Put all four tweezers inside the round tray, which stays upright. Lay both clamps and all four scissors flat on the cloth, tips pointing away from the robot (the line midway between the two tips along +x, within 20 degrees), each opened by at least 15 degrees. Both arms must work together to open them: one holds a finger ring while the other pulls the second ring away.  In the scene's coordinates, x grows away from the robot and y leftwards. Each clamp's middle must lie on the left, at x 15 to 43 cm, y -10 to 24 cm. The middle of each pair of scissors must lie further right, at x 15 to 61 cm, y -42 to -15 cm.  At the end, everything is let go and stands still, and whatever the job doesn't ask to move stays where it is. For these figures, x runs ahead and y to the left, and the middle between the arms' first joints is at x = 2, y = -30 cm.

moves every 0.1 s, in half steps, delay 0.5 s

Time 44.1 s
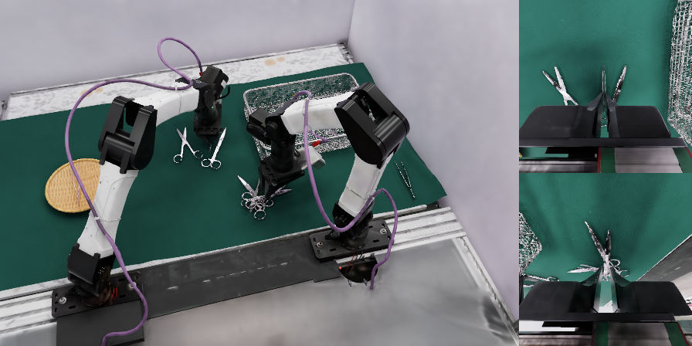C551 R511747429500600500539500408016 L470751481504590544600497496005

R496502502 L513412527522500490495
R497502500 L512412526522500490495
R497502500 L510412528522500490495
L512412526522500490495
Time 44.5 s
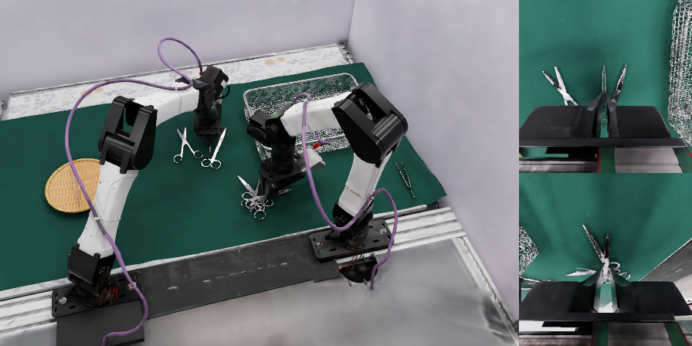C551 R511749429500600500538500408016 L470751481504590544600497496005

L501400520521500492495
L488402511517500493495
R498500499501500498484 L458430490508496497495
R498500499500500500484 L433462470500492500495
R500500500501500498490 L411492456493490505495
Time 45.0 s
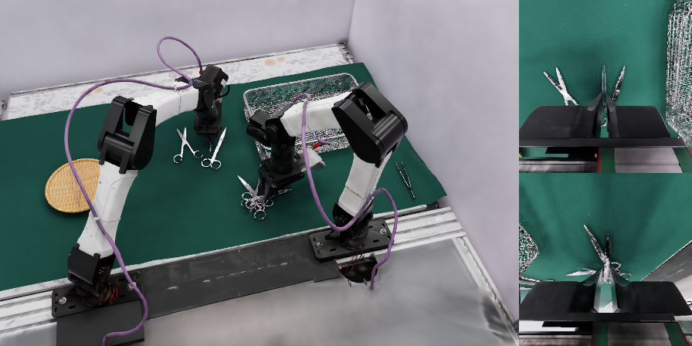C551 R511749429500600500538500408016 L471748482505589545600496496005

R502500501501500498490 L405506457492488503496
R502500501500500500490 L412506460495490503495
L417504461496492502495
L445500475
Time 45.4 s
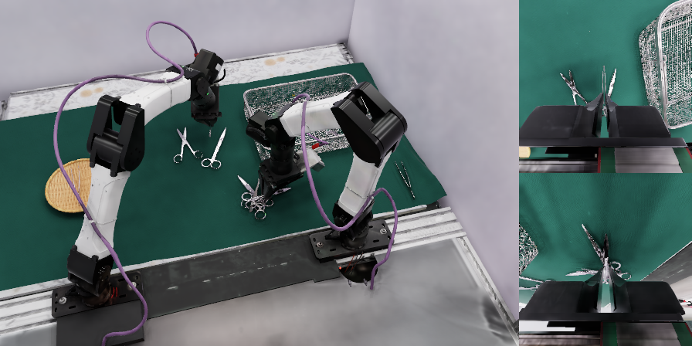C551 R511749429500600500539500408010 L470734483509584554600492496005

L446500477500496500495
L442504473498496499495
L428510461496494499496
L442506473
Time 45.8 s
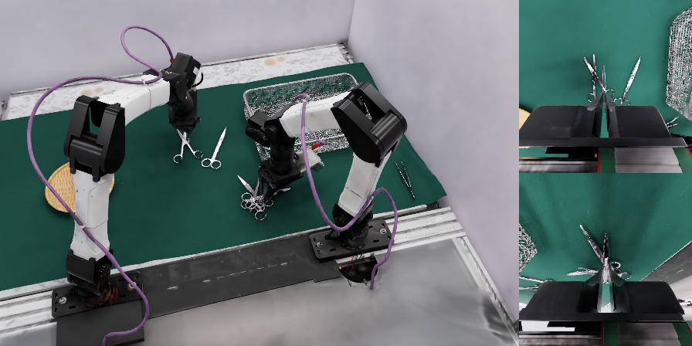C551 R510749429500600500539500408010 L455734476503586550600494504005

L442502475498496499495
L443504471498498499496
L429512456496496499495
L444510467
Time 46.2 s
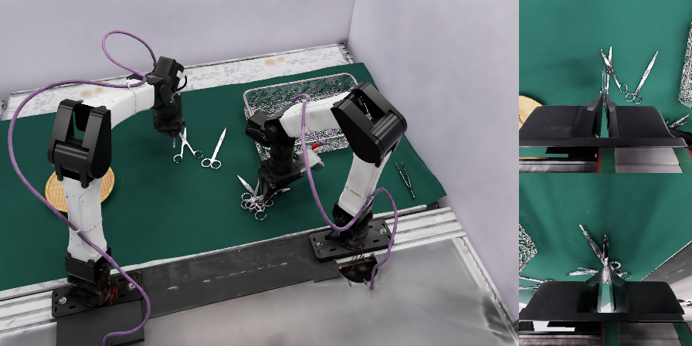C551 R510749429500600500539500408010 L445733471500587550600495508005

L443506471496496499495
L443508471496498499496
L432514459493496499496
L445512465493498499496
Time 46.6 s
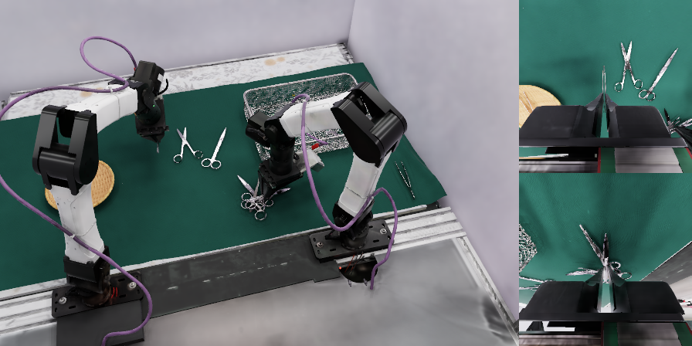C551 R510749429500600500539500408010 L435733466497587550599496512005

L444510467494498498496
L444512464494500498495
L433516452491498498496
L447514464491498498496
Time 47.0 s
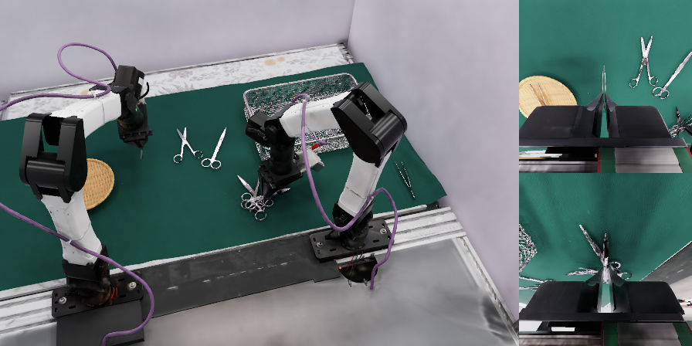C551 R510749429500600500539500408010 L424732461494587549598497517005

L447512467494498498496
L446514461491500498496
L436520449490498496495
L446516461490498496496
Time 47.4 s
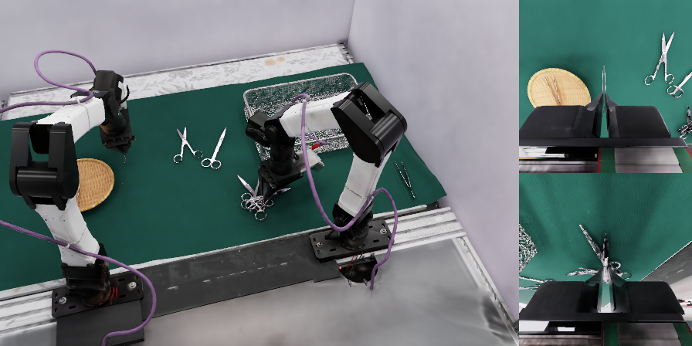C551 R510749429500600500539500408010 L414732456492588548598497521005

L448516459490500496496
L450518456488502495496
L440520447488500495495
L453518453490500494496
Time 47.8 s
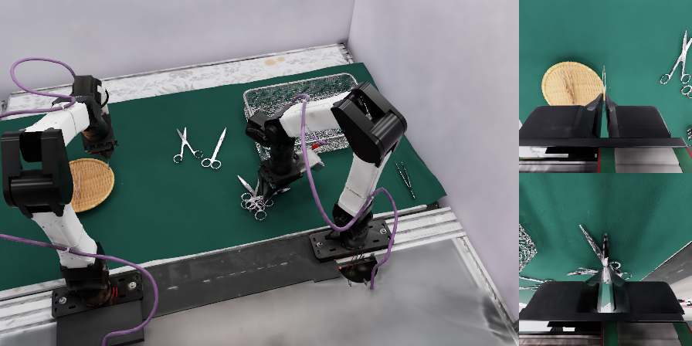C551 R510749429500600500539500408010 L403732451489588547597498526005

L456526453490500494496
L460534454488502492496
L457540455488502492495
L459536462490500494496
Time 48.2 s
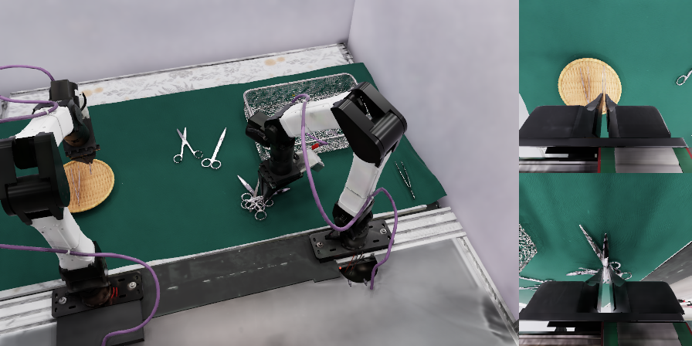C551 R510749429500600500539500408010 L392732447486588546595499530005

L479542476492504493496
L496548489495506493496
L504554493495506493496
L504552495497506492496
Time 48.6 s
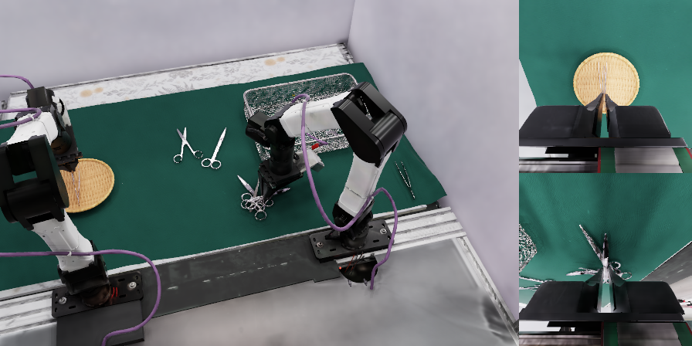C551 R510749429500600500539500408010 L382733441484589543594500534005

L501548498497504492496
L503546500497504492496
L506548500494504492496
L508546499494504492496
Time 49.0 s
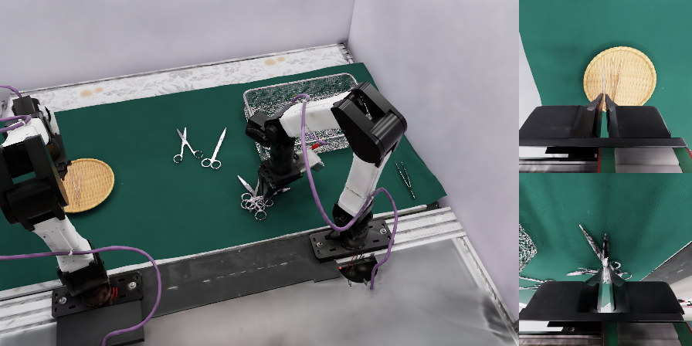C551 R510749429500600500539500408010 L377736437483590541593501536005

L510544498494504492496
L510544495494504492496
L510538495494504492496
L510534495494504492496
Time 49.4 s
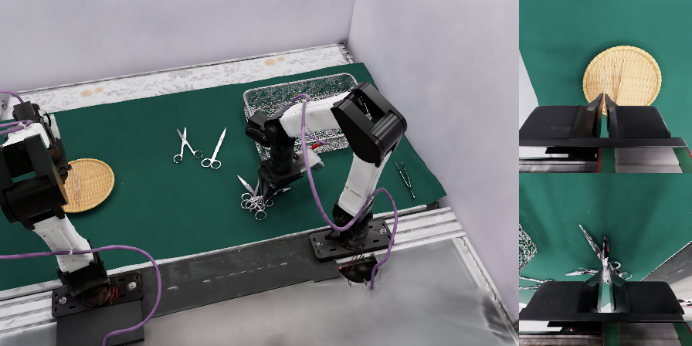C551 R510749429500600500539500408010 L376739436483589542594501535005

L510532495492504491496
L510532495492504491496
L511532494492502491496
L511530494492502491496
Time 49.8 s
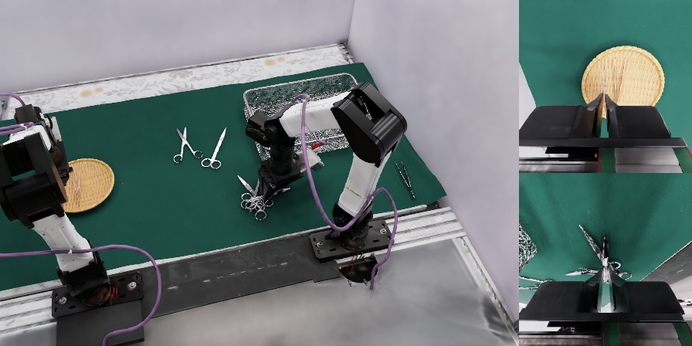C551 R510749429500600500539500408010 L376741437483589542594501535005

L510524495494502492514
L507516495497502495511
L504506498500502497509
hold
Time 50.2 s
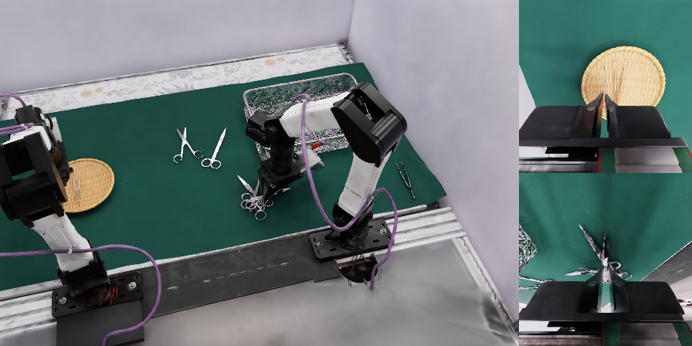C551 R510749429500600500539500408010 L376742437483589542594501535005

hold
hold
hold
R493482508506500505490 L495476506507498504500
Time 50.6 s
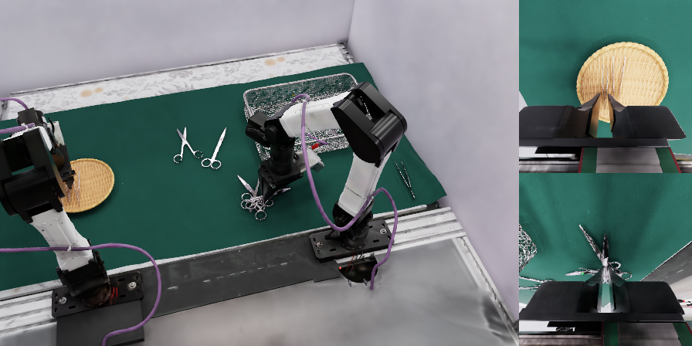C551 R510749429500600500539500408010 L378745436487591540594499534016

R485466514511500512490 L491452513515498508500
R476434519520500520490 L497416516522500511500
R466404523524500527490 L501382517528500514500
R460412515518488521490 L519400506528512511500
R454434507511474512490 L535432493523526507500
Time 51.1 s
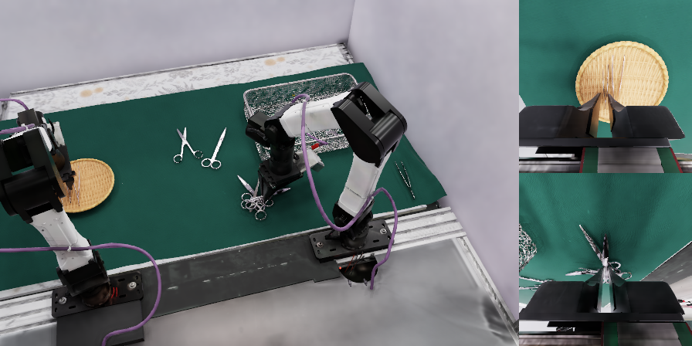C551 R510749429500600500539500408010 L378746436487591540594498533016

R453464496503460503490 L558468482519540506504
R454482489497450497490 L577498470516550503500
R455488484495446496490 L587504470517556502506
R448484484497444497490 L588494479523558501500
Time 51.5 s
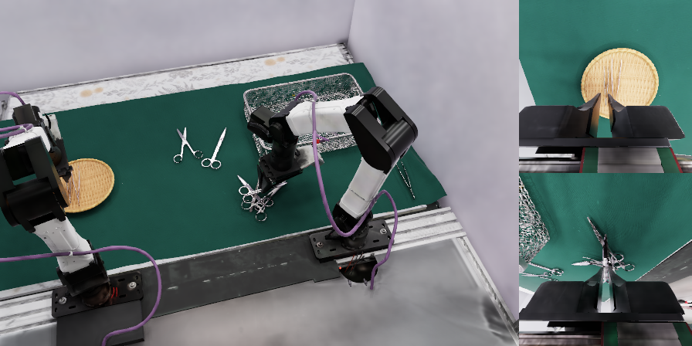C551 R508742431492599507539510408010 L377737438483586548594500533016

R445480481497442497490 L585488485528558501505
R443480480497442497490 L587490483527560500500
R445482478497442497490 L589492480527560497500
R448486478497442497490 L591494479525560496500
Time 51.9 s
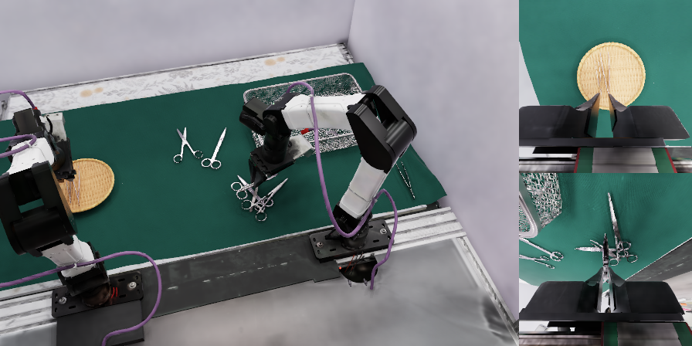C551 R503738431490599507554512417010 L384733433490581557598499518020

R449486476497442497490 L592496477524562494505
R450486478498442496490 L593496476525562493505
R455488479498442496490 L595498471522562490506
R461488481498442496490 L597500465521562489500
